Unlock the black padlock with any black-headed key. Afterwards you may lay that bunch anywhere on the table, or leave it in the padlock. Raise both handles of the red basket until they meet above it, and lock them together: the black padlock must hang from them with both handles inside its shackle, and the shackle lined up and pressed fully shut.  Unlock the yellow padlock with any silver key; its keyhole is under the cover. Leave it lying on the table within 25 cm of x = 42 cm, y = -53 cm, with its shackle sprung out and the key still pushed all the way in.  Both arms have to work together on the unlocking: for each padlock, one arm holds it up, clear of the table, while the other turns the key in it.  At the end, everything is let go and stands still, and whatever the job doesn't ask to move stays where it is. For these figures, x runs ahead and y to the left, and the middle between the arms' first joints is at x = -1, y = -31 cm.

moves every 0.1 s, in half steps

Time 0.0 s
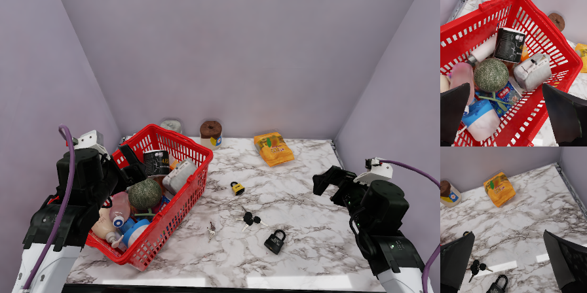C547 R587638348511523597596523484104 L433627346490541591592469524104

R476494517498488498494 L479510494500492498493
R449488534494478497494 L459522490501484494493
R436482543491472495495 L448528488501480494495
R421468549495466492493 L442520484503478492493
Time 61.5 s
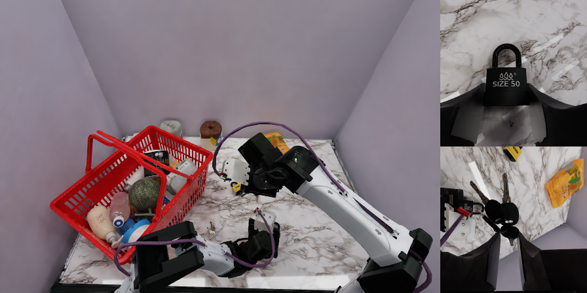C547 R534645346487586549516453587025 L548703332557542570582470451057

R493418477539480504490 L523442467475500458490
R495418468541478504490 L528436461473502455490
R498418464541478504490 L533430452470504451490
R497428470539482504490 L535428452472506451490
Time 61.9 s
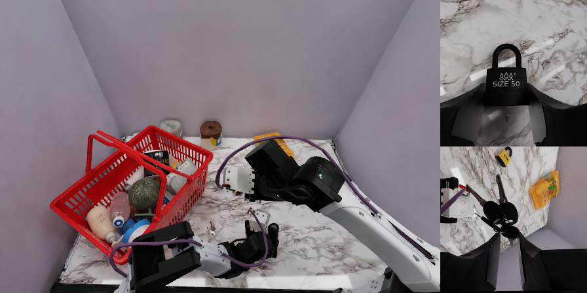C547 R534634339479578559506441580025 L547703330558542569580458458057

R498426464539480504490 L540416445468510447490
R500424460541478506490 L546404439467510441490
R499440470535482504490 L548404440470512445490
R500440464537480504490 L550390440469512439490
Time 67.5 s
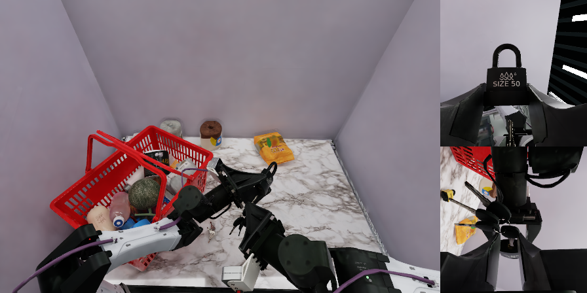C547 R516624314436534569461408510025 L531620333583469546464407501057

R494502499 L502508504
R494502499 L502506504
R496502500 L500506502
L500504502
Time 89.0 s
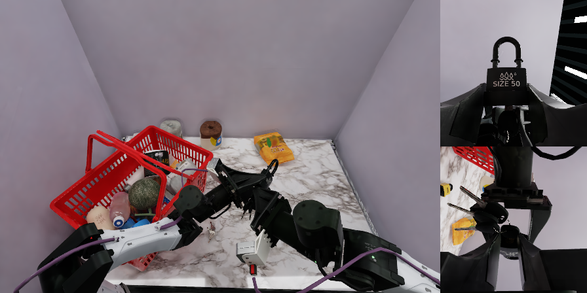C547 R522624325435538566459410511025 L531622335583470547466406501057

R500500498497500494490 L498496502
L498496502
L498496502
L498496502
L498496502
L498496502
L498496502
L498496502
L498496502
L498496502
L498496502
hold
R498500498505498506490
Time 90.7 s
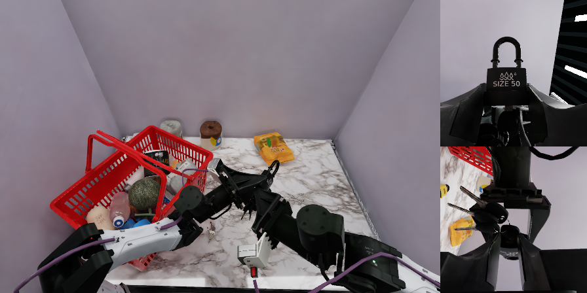C547 R522624324433533566462408508025 L531621334583470546466406501057

R487504493 L497496506
R489504495 L497498506
R490504497 L497500506
R492504501 L497500506
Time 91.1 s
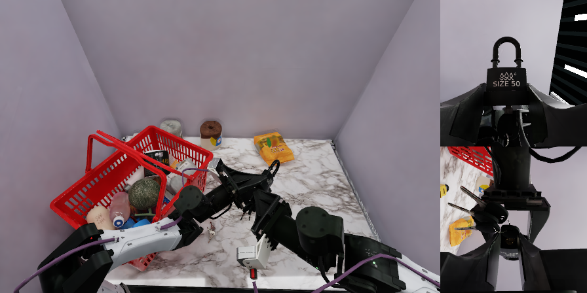C547 R522624323433533567462408507025 L531621334583470546466406501057

R492504501 L497500506
R492504501 L496502504
R492504501 L498500504
R492504499 L498500504
R492504499 L498500504
R494504499
R496504496
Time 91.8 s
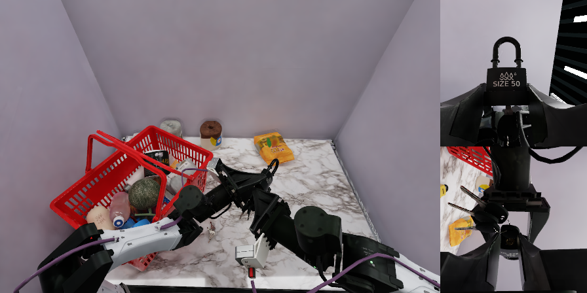C547 R521624323433533567462408507025 L531621334583470547465406500057

R498504496
R498504496
R498504496
R498504496
R498504496
R498504496
R498504496
R498504496
R498504498
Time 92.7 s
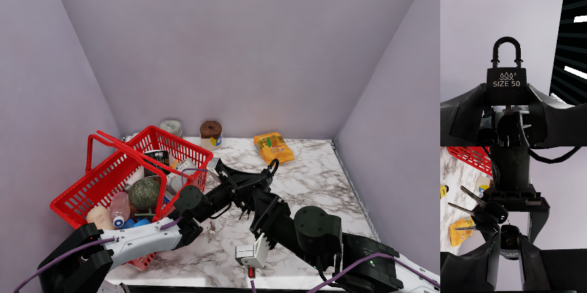C547 R521624323433533567463408508025 L531621334583470547466406500057

R493504493
R491506487
R486508481
R484508480
R495506489504506498490
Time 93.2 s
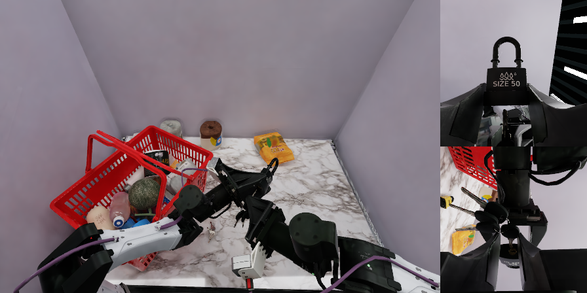C547 R516627318429535561461408508025 L531621335582469548465406500057

R506498497506512499490
R514488500508516503490 L500506498
R519482504510520503490 L500506498
R534476502510520503490 L500506498
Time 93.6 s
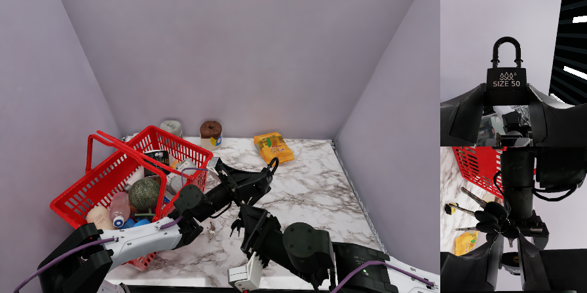C547 R514628314427537558460409508025 L531620335582469548465406500057

R546470501510520503490 L500506498
R569460488510522503490 L500506498
R588448476511522505490 L500506498
R599438469513522505490 L500506498
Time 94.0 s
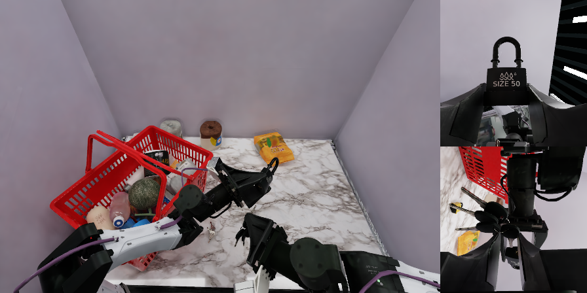C547 R517628307427538556459409508025 L531620335582469548465406500057

R595450508505532506490 L500498496513500511490
R588464549497544506490 L499490494526498517490
R581486578489554505490 L497484494539494524490
R575498582487554506490 L497478494547492529490
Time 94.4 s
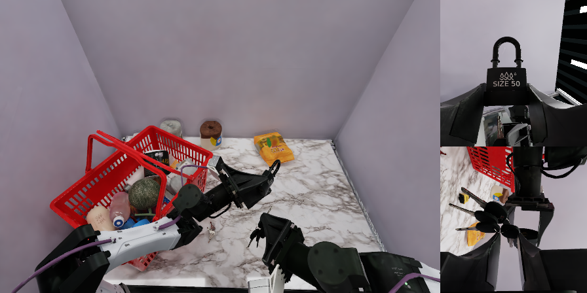C547 R526627309433541562461410518025 L531620333585469544470405491057

R570498571485548508490 L496476500554490530490
R567498561485544510490 L496480502554490532490
R566496553485540510490 L498492504554490534490
R568492549485540510490 L500500504552488537490
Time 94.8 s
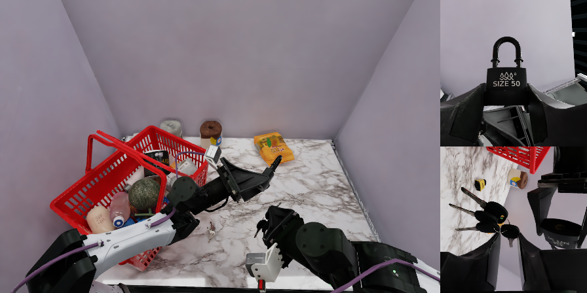C547 R533633317445550567465413536025 L530615332587468538480408467057

R570492547485540510490 L498504504554488536490
R569496543485540510490 L499506506554488536490
R571500539487540507490 L497506506554488536490
R570500535487540507490 L495506509554488534490
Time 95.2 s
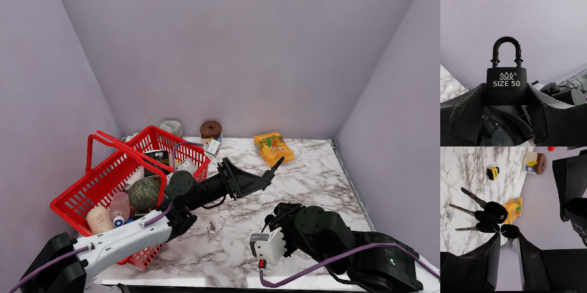C547 R540638321455558568474419552025 L530614331590471532493417444057

R570498533489540507490 L493510509554490534490
R572498530489540507490 L493512509554490534490
R571498526489538507490 L493512511554490534490
R571498522489538507490 L493514511556490532490
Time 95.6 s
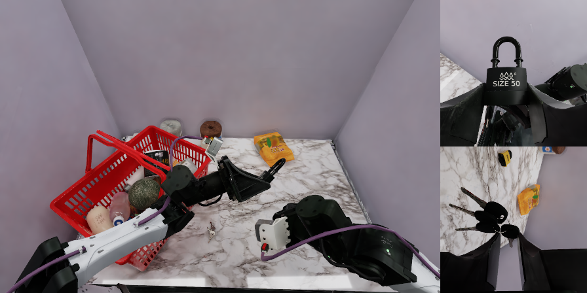C547 R548643324464565567485426565025 L529614331593474527504434425057

R570498518489538505490 L491514511556490532490
R568498517489538505490 L489516511556492532490
R568500515488538503490 L487516511556492532490
R568500513490538503490 L487516511558492530490
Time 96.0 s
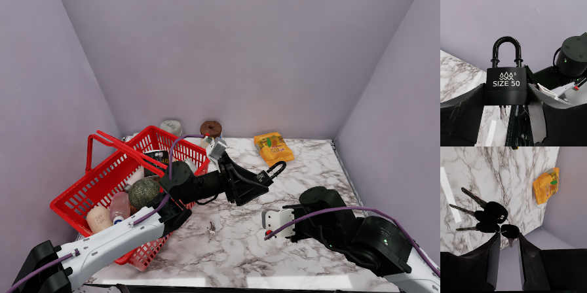C547 R555647325473573563497434575025 L528616331595479523512456411057

R568500511490538503490 L487516511558492530490
R565500509490538503490 L487518511558494530490
R565500507490538501490 L485520512556494530490
R563500507490538501490 L483520512558494530490
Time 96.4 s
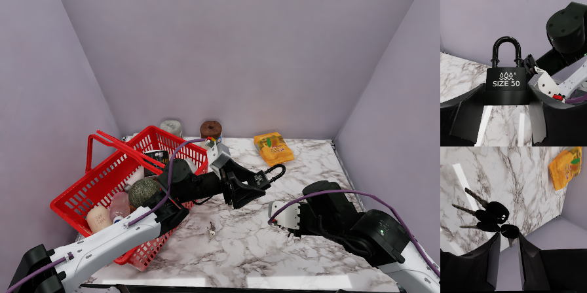C547 R562652325481579558511443581025 L527617331597484519516482403057

R561500505490538501490 L483522510558494530490
R561500505490538501490 L483520508557496528490
R559502504488538501490 L481522508557496528490
R557502504488538499490 L481522508557498528490
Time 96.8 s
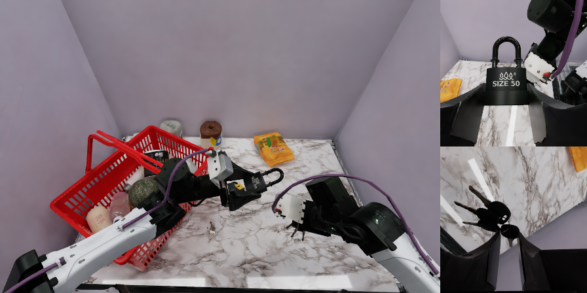C547 R568656325487585551527453584025 L525619331598489515517510402057

R555502504488536499490 L479526508557498528490
R553502506488536499490 L479530506557498528490
R553502506488538499490 L476532503557498528490
R553502508488538499490 L476538501556500530490
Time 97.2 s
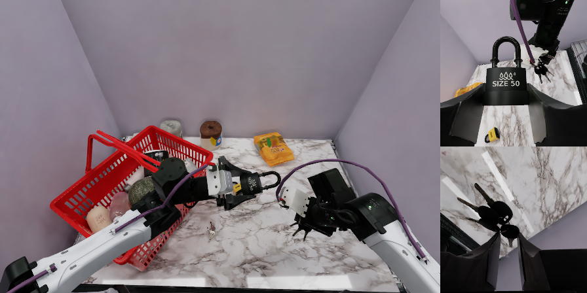C547 R573661325492590542542465584025 L522619330599493513514538409057

R549504509488538499490 L474544499556500530490
R549506511488538497490 L474556499554502532490
R550508513488538497490 L472564497552502533490
R550508517486538498490 L469572495550502535490
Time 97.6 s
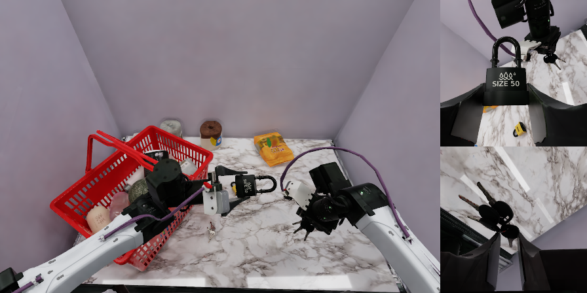C547 R577665326496595532557476579025 L519619328599498510509564423057

R550510519486538498490 L469576491550502535490
R549512523486538498490 L466576488550504535490
R547516525486538498490 L466578484550506535490
R549520527484540498490 L464580482550506535490
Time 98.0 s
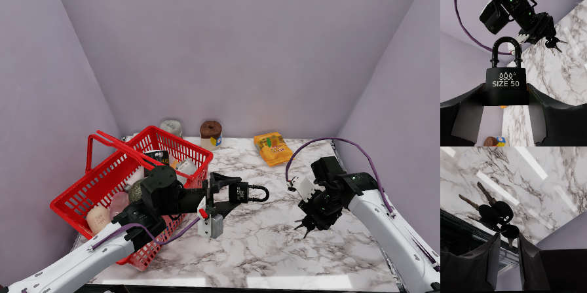C547 R580671329498598521571487569025 L514623326599505509501582443057

R550524533483540496490 L461582478548508535490
R552528537483540496490 L461586476548508535490
R553536540483540496490 L459588472548510535490
R555540546485542496490 L459592470548510535490
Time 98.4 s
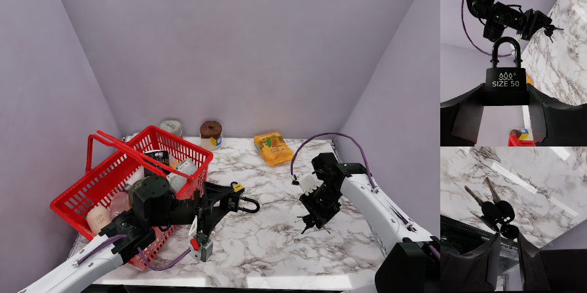C547 R585679333498600507584498555025 L508628321599512509491594467057

R553542546487538495490 L461592470542510534490
R551536543491534493490 L465588474536510530490
R546526535495526492490 L472582479527510527490
R543516529497522490490 L478576484519508526490
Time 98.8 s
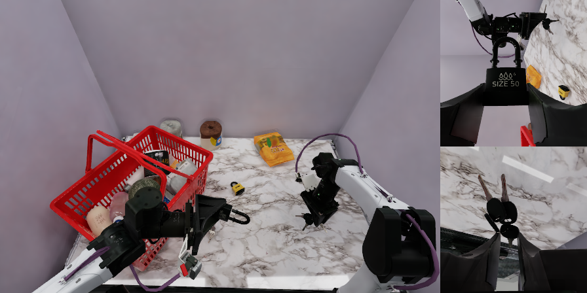C547 R588688338497600499592504540025 L503634317598518509483598488057

R539502524501514490490 L487568487511506523490
R536500512503508490490 L493558491502506520490
R534498500503504490490 L495554494496504517490
R536500494503502490490 L496552498494502515490
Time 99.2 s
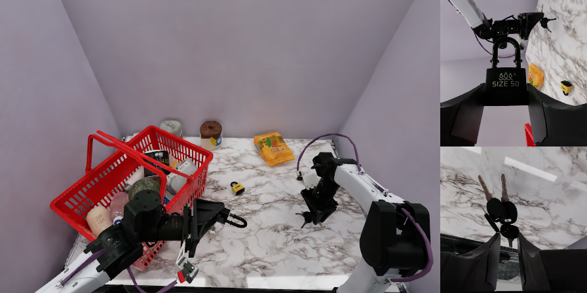C547 R589690341496600499593504536025 L502635316597521509480598495057

R537504488501502490490 L498550498491502513490
R536506482501500490490 L498550498491502513490
R536504482501500488490 L498546498491502513490
R534500484501498488490 L498534500491502509490
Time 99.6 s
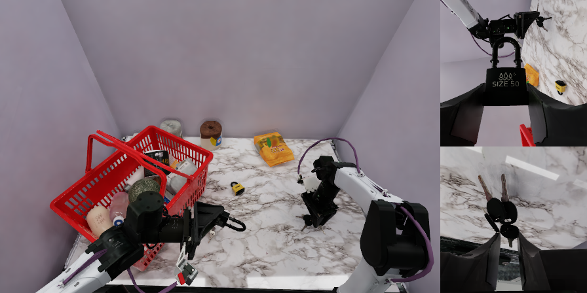C547 R589694339496600497594505534025 L502639316596525508475597493057

R535492490503498488490 L500520500494502505490
R534486494505498487490 L500510500
R534484494505498487490
R533482492503498488490 L502496498
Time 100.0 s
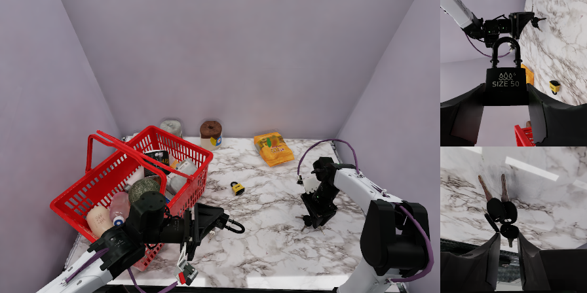C547 R589695339496600498594505534025 L502642316596527507473596491057

R533482490503498488490 L502494500
R533480490503498488490 L502494500
R531482491503498490490 L502496500
R523484493501498490490 L500494500
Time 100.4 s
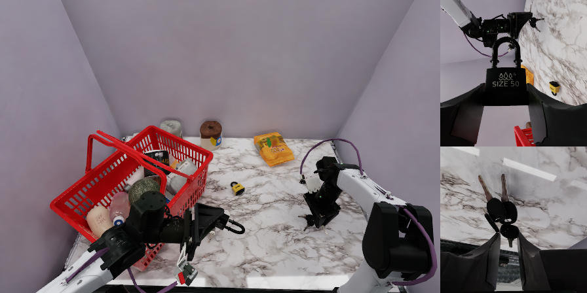C547 R592693339498600501594501534025 L502642316596527507473596491057

R515492492499496494490 L500494502
R505500493496496496490 L500494502
R502502496 L500494502
L500494502
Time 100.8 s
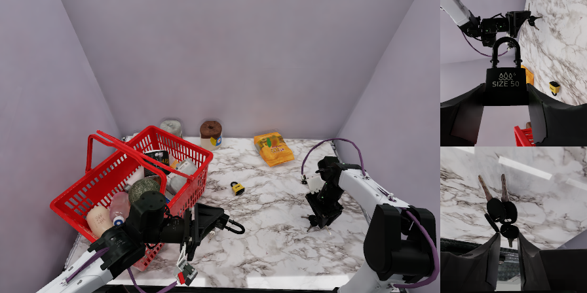C547 R594692338501600500594499535025 L502642315596527506473596491057

L500494502
L500494502
R498502502 L500494502
R498502502 L502494500
R498502502 L502496500
L502496500
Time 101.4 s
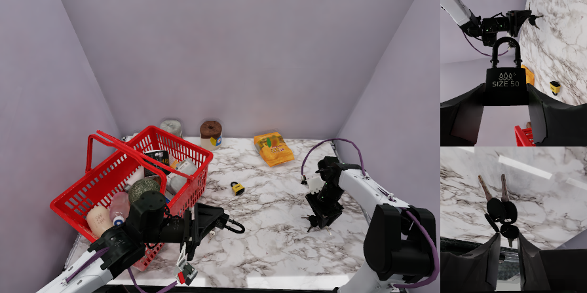C547 R594692338501600500593499536025 L502642316596527507474596491057

hold
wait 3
R503520490
R508538479
R513554468
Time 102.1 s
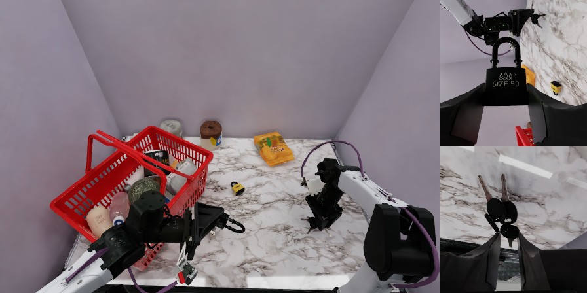C547 R594695336501600498594500535025 L502641316596526507474596491057

R514554466
R514538482508500499490
R511528495512500499490
R510520501514500498490
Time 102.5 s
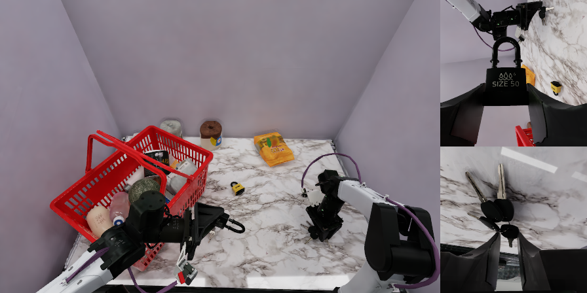C547 R595703330500600494594502535025 L502641316596526507474596491057

R510516501512500499490
R508512499512498499490
R508510499510498499490
R506506499510498499490
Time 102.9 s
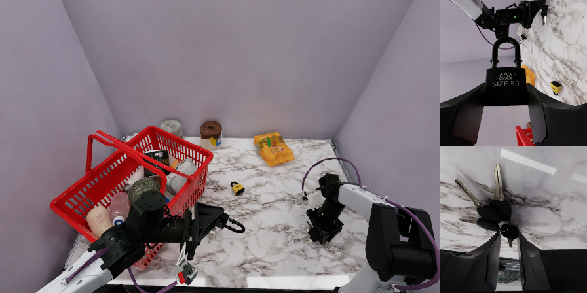C547 R596706329500600495594501535025 L502641316596526507474596491057

R506508501510500499490
R504510504510500499490
R504510504508500499490
R504504504508500499490
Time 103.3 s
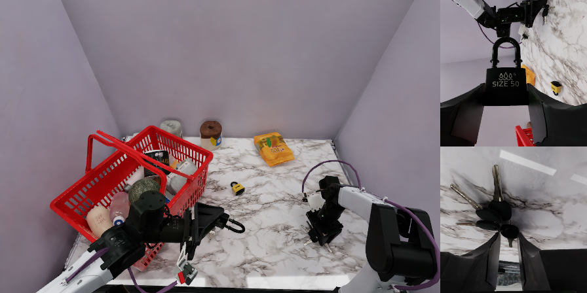C547 R596708329500600497594501535025 L502641316596526507474596491057

R505500506508498499490
R502500504506500499490
hold
hold
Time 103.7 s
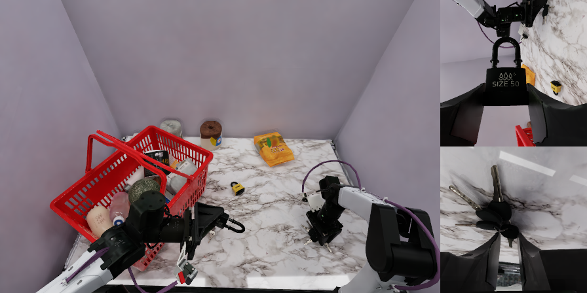C547 R597708329501600497594501535025 L502641316596527507474596491057

hold
hold
hold
hold
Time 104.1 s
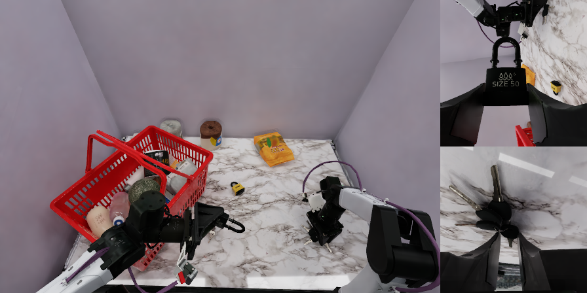C547 R597708329501600499594500535025 L502641316596527507474596491057

hold
hold
hold
hold
R500500498500498500514
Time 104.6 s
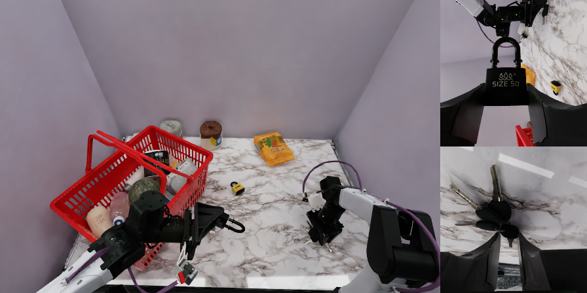C547 R597708329501600499594500535025 L502641316596527507474596491057

R500500498500498500513
R500500500500500500511
hold
hold
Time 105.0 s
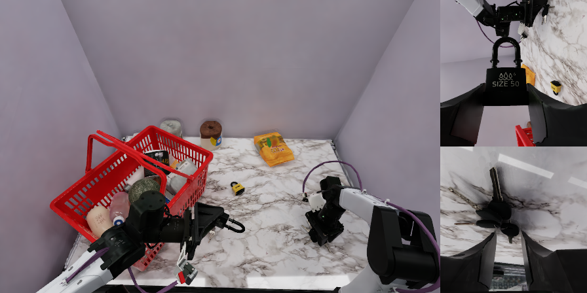C547 R597708329501600499594499535037 L502641316596527507474596491057

hold
R500490500
R500478500
R500444502
R500412502
R469398526507514505500
R438400539509528511500
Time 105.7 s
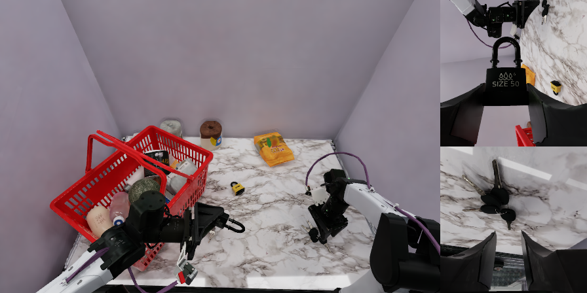C547 R597697332501600503594498533037 L502641316596527507474596491057

R404410539506540517492
R379418535505548524492
R370416526501552528490
R370414522499556530495
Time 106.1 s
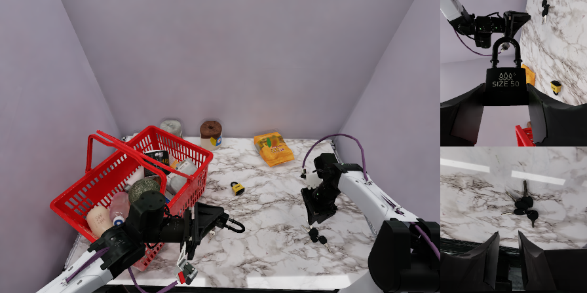C547 R581684339493599510599505516027 L502641316596527507474596491057

R369408514497558530493
R368406508495558531495
R367406499492556533493
R368404490488554534495
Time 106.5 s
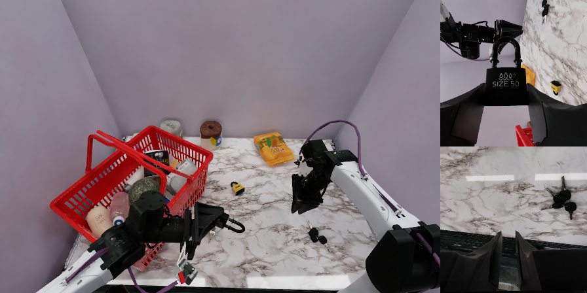C547 R563671341483597514598518494019 L502641316596527507474596491057

R371402482484552536493
R375398476482552536495
R378398467478550535493
R381398459476550535500
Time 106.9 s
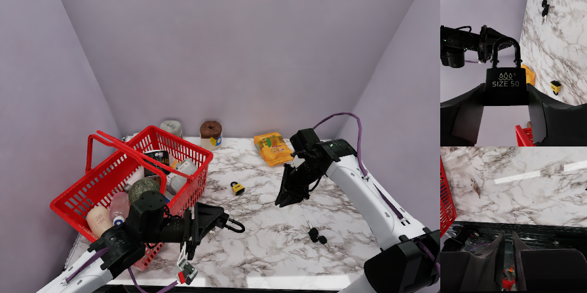C547 R546656339470594515590533473010 L502641316596527507474596491057

R384396450472548535500
R387396444468546536500
R394394435466546534492
R400392431464544534492
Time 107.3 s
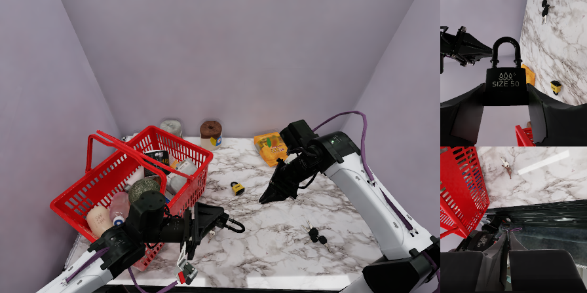C547 R530641332458590513577542453002 L502641316596527507474596491057

R430426447468534524500
R460456466475524515500
R482480486483514508500
R489490493490508505500
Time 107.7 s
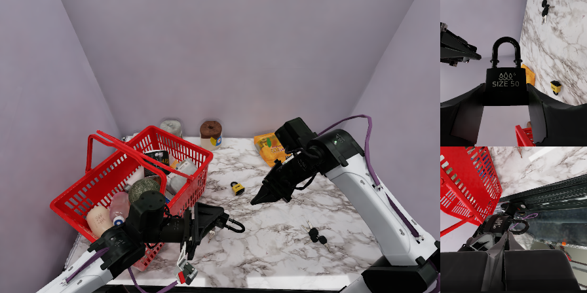C547 R525635327454588508569542441000 L502641316596527507474596491057

R490490497494504505500
R490490499
R490492499
R492496501
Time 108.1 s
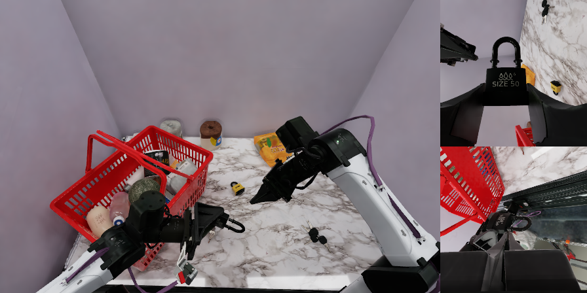C547 R524633326452587509567543439000 L502641316596527507474596491057

R494502501
R496504500
R496504502
R498506500
